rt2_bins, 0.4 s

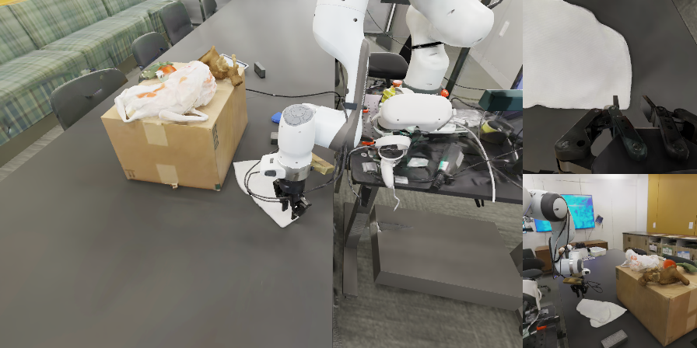R 363 442 50, -1 -1 -100, -79 62 0, 36. Camera 317 1009 718, 17 -72 -67, -97 -22 -1

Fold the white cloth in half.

0 128 128 117 128 128 128 148
